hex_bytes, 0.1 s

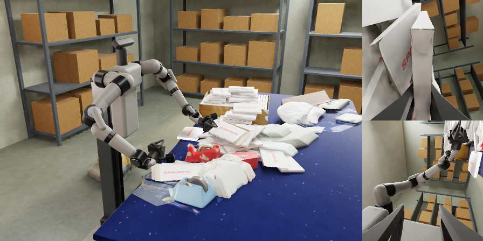R -95 696 1545, 41 -25 88, 11 97 23, 40. L 224 759 1945, 71 7 -70, -16 -95 -26, 17. Camera 891, 0 34 94, 100 0 0

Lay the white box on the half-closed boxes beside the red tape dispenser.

8008008008008008008D5808805807800800800D98
